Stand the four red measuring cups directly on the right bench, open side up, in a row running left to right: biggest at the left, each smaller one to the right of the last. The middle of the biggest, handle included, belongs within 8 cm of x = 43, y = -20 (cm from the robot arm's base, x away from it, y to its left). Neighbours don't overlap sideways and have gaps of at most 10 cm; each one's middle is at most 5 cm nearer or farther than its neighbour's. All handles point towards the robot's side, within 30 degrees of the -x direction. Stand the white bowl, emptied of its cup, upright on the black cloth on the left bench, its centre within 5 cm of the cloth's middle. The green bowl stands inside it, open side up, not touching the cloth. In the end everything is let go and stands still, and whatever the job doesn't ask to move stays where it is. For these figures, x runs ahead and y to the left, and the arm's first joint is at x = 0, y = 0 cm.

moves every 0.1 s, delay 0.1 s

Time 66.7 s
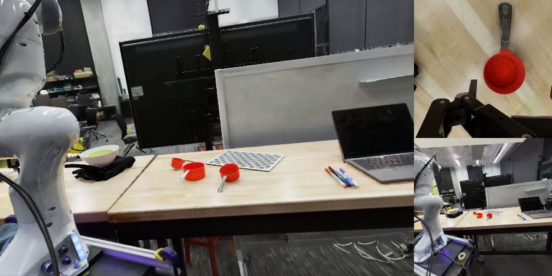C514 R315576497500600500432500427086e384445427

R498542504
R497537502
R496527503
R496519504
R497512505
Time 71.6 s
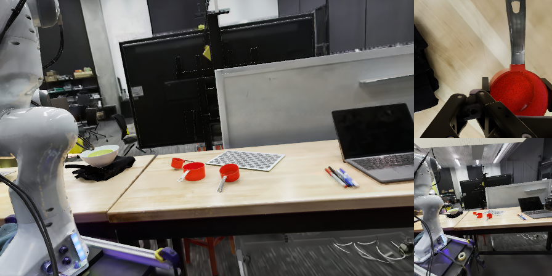C514 R326572499496600498428496431061e385441419

R551472485502507496490
R552475486502507496490
R554480486502507497490
R555484487501507497490
R555489486501507497490
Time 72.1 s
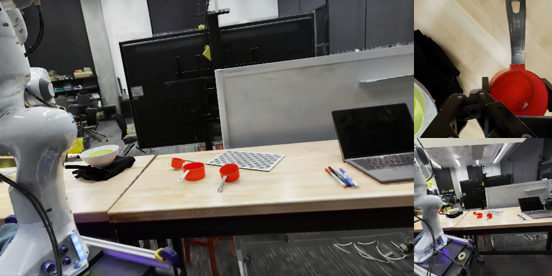C514 R342563496497600499422497438061e382437401

R554493486501507498490
R553496486500507498490
R553497486500507498490
R552498486500507498490
R551498486500507499490
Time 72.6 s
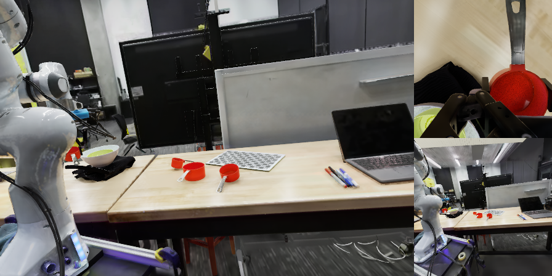C514 R360562493498600499416498446061e381437392

R551499486500507499490
R551499486500507499490
R550500486500507499490
R549501486500507499490
R548502487500507499490
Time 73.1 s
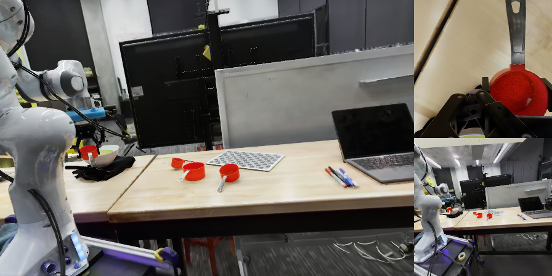C514 R379562491499600499411498455061e382437387

R549502488500507499490
R549503488500507499490
R550503489500507498490
R551504489500506498490
R552504490501506497490
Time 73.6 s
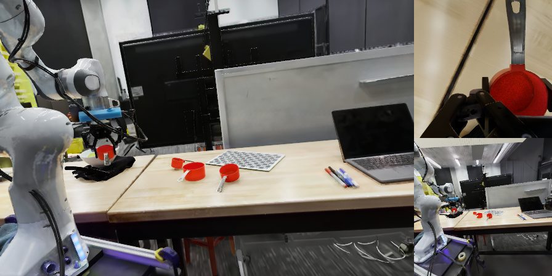C514 R396563487497600499406497466061e382437386

R552504490501506497490
R552505490501506497490
R551506490500506497490
R551507491500506497490
R551508492500506498490
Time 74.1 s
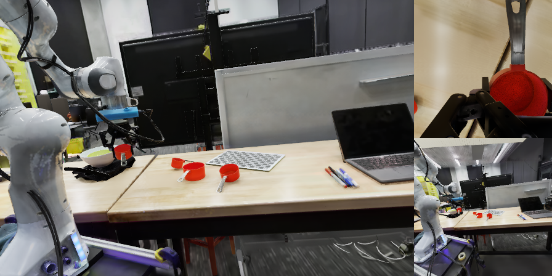C514 R414564484497600500403497476061e384437387

R551509492500506498490
R552509493499505498490
R552509494499505498490
R552508496499506498490
R552507498499506498490
